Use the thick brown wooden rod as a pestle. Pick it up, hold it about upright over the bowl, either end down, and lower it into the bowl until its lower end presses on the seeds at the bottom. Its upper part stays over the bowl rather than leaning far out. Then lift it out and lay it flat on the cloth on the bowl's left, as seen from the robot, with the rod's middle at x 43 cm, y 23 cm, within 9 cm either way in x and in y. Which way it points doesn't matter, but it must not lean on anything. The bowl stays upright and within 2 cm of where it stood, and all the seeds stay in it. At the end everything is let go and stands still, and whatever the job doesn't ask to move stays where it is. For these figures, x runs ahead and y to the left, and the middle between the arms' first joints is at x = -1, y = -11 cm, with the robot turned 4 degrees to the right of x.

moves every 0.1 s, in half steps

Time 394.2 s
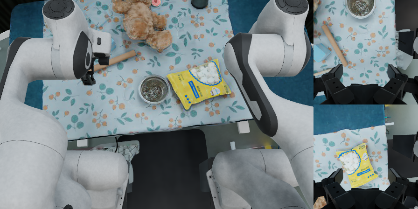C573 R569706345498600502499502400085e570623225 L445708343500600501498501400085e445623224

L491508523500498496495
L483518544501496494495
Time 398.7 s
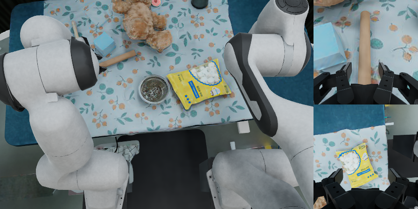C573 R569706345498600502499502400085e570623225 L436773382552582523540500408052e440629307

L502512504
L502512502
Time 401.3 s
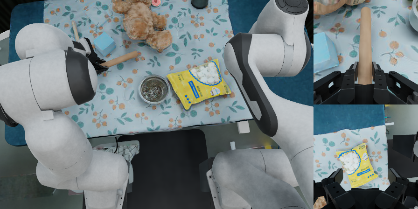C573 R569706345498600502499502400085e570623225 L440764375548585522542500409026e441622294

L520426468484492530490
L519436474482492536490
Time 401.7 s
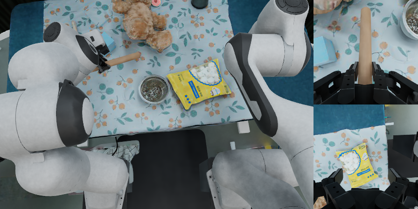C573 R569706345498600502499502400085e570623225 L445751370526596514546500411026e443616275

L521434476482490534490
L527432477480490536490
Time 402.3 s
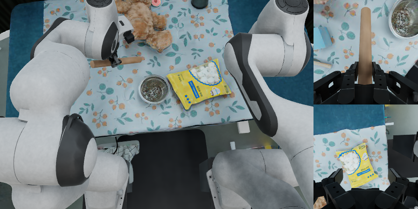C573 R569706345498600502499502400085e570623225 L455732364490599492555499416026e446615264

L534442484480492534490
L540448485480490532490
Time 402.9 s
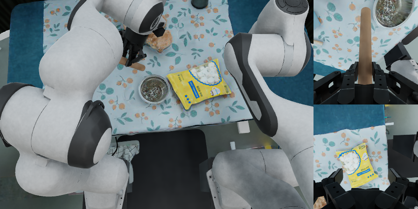C573 R569706345498600502499502400085e570623225 L470719357460586467562499422026e453617277

L554466486478492532490
L558474485478492532490
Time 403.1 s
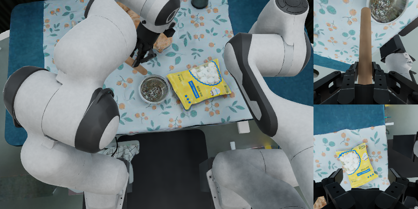C573 R569706345498600502499502400085e570623225 L476717355452578459564499423026e456619285

L560480485478490530490
L554490486481492526490
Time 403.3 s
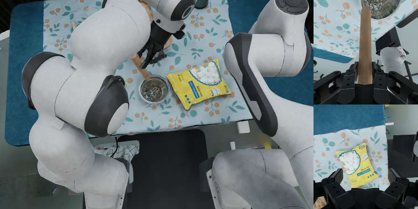C573 R569706345498600502499502400085e570623225 L483716353446569451567499425026e460623294

L543498491486494520490
L533498492490494517490
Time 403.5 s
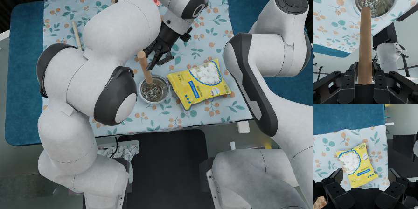C573 R569706345498600502499502400085e570623225 L488717352443562446568499427026e463627300

L521494494493496511490
L517498496497498506490
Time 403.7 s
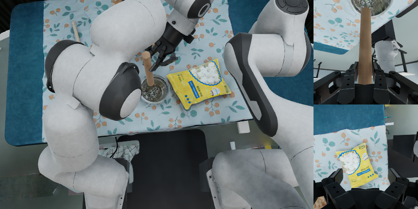C573 R569706345498600502499502400085e570623225 L490717351442559444569498427026e465629303

L513504495
L511506495
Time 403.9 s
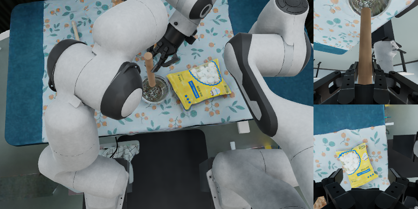C573 R569706345498600502499502400085e570623225 L492718350442559444569498427026e466630303

L508506497502498504490
L506504499
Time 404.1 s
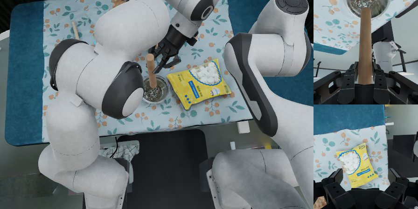C573 R569706345498600502499502400085e570623225 L493719350442558443569499428026e467631304

L506502499
L508500497
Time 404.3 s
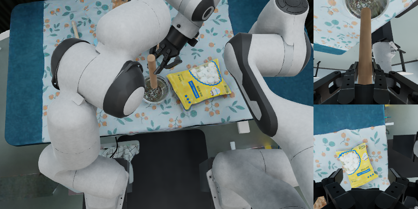C573 R569706345498600502499502400085e570623225 L494720349442558443569499428026e467631305

L506500497
hold
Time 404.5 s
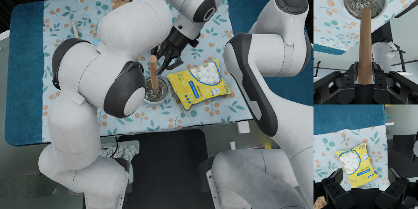C573 R569706345498600502499502400085e570623225 L495720349442558443569499428026e467631305

L498498502
L498496504
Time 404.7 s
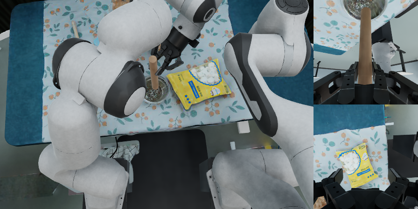C573 R569706345498600502499502400085e570623225 L495721349442558443569499428026e467631305

L498494504
L498494502
L496494502
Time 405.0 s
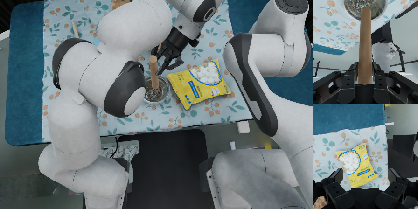C573 R569706345498600502499502400085e570623225 L495721349442558443569499428026e467631305

L496496502
L496496502
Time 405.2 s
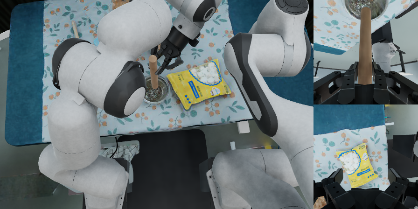C573 R569706345498600502499502400085e570623225 L495720349442558443570500428026e467631305

hold
hold
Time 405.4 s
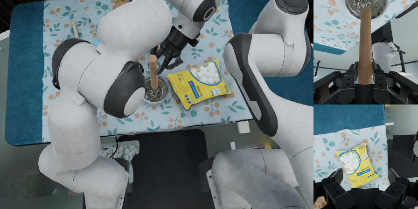C573 R569706345498600502499502400085e570623225 L494720349441558443569500428026e467631305

hold
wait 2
L498522498
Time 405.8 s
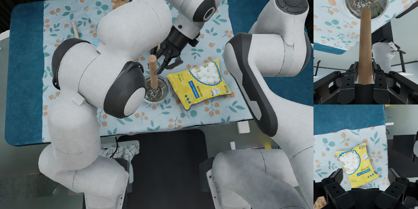C573 R569706345498600502499502400085e570623225 L494720349441558443569500428026e467631305

L496542496
L496562496
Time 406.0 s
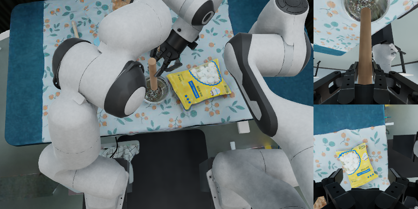C573 R569706345498600502499502400085e570623225 L494725348441558443569500428026e468632305

L498560500
L502536502
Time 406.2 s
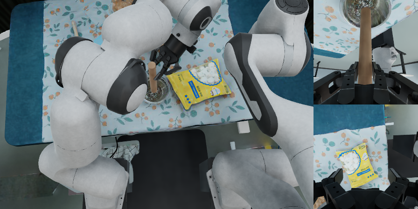C573 R569706345498600502499502400085e570623225 L493731348441558443569500428026e468633307

L502528502
L502526500
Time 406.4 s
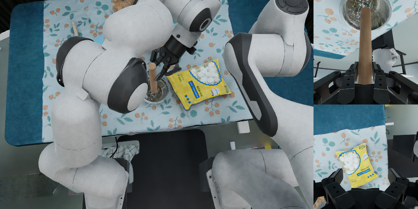C573 R569706345498600502499502400085e570623225 L494733348441558444569500428026e469634308

L500534500
L500522500
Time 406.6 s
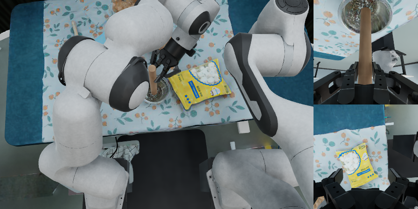C573 R569706345498600502499502400085e570623225 L493737348441558443569500428026e469635309

L502514502
L502512502
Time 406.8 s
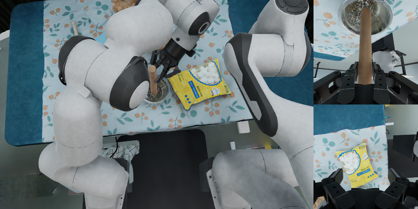C573 R569706345498600502499502400085e570623225 L493738348441558443569500428026e469635309

L502518502
L500518500
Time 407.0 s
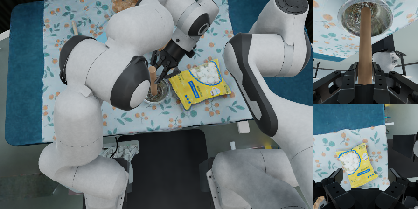C573 R569706345498600502499502400085e570623225 L493739348441558443569500428026e469636310

L502510500
L502512500
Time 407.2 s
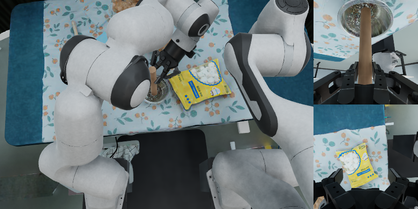C573 R569706345498600502499502400085e570623225 L493740348441558443569500428026e469636310

L502518502
L502518502
L502518502
L502518502
L502518502
L502518502
L502518502
L502518502
L502518502
L502518502
L502518502
L502518502
L502518502
L502518502
L502518502
L502518502
L502518502
L502494502
L502470502
L502432502
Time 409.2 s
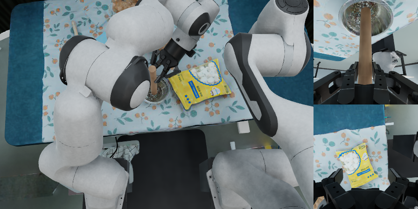C573 R569706345498600502499502400085e570623225 L493736349441558444569501428026e469635308

L500406498
L471418503505504495490
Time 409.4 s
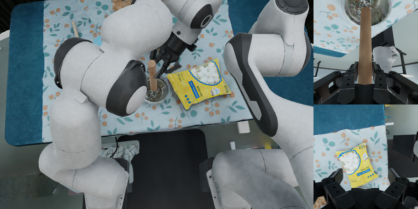C573 R569706345498600502499502400085e570623225 L493726349441559445569501427026e467631304

L441440507509508489490
L420472511514510482490
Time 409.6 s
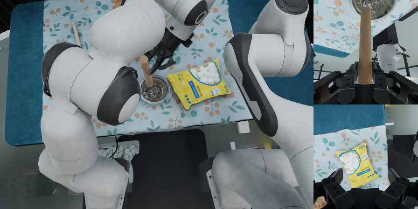C573 R569706345498600502499502400085e570623225 L488721350441562448567501426026e465627300

L424492509519512476490
L451506504514510484490
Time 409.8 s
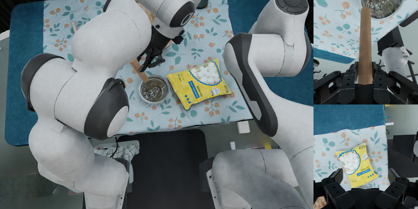C573 R569706345498600502499502400085e570623225 L480719352445570454564500423026e459622291

L451510502512510483490
L444510512514512480490
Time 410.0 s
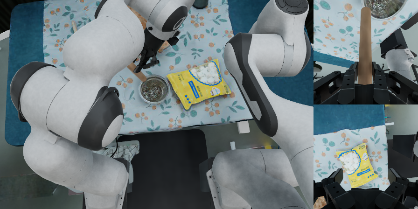C573 R569706345498600502499502400085e570623225 L474720352449576461560500420026e456619283

L447508508514508482490
L445506502512510481490
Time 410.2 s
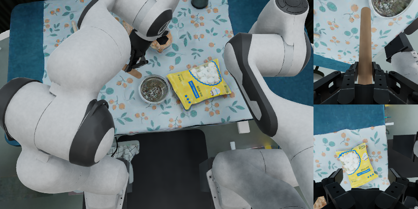C573 R569706345498600502499502400085e570623225 L468720353453582467558500418026e453616276

L452516511515514478490
L453514509512508481490
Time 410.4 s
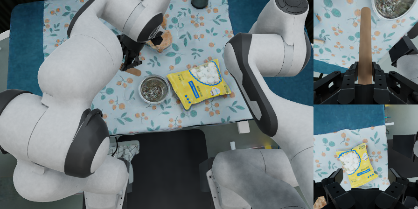C573 R569706345498600502499502400085e570623225 L462722354458587473554500416026e451615270

L445514502512508481490
L452518511513512477490
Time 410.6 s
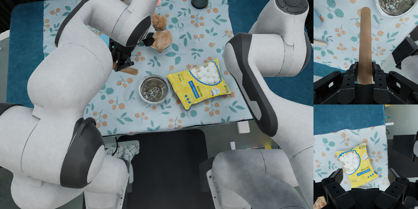C573 R569706345498600502499502400085e570623225 L458723355463590478551500414026e449615265

L455518507512508481490
L447516504510508481490
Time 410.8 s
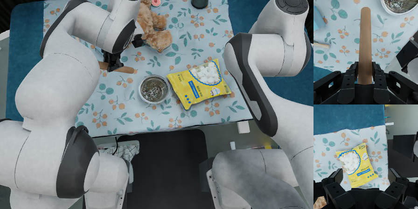C573 R569706345498600502499502400085e570623225 L452725355469594483548500412026e447614260

L454520511513514477490
L457518507510508479490
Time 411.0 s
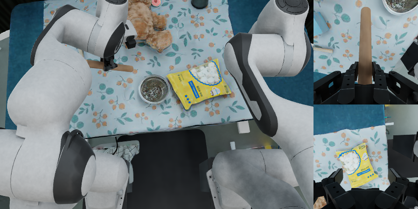C573 R569706345498600502499502400085e570623225 L446727356476596488544500410026e445615257

L449522504509508479490
L456522511511514477490
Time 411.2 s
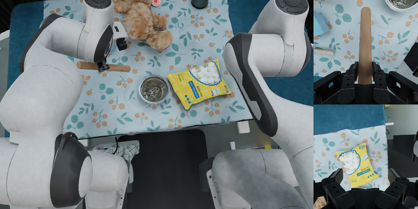C573 R569706345498600502499502400085e570623225 L442729357483598492541500409026e444615255

L457522509510508479490
L451524504509508479490
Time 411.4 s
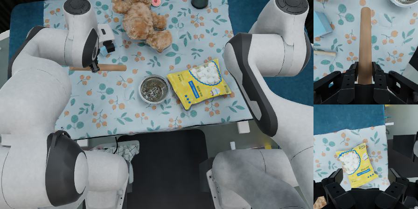C573 R569706345498600502499502400085e570623225 L436731358490599496538500407026e442615254

L458524511509514475490
L458524511509508479490
